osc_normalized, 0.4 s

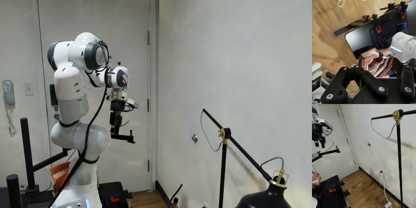R 178 284 286, -21 -39 -90, -38 -82 44, 70. Camera -24 -1216 850, 26 93 -26, 96 -27 0

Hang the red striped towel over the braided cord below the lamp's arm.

[-0.223, 0.093, -0.178, -0.002, 0.010, 0.014, -0.58]
